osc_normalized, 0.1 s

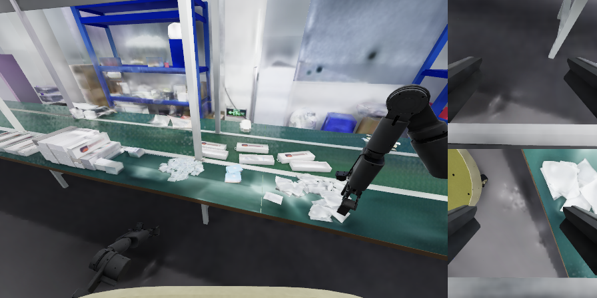R 452 -401 198, 0 0 -100, 77 -64 0, 78. L 588 402 -173, 72 -1 -69, 2 -100 3, 78. Base. Head 0 32. Camera 110 -1 626, 85 0 -52, 0 -100 0

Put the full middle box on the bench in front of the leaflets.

[0.000, 0.000, 0.000, 0.000, 0.000, 0.000, -1.00, 0.000, 0.000, 0.000, 0.000, 0.000, 0.000, -1.00, 0.028, -0.013, 0.010, 0.000, 0.000]
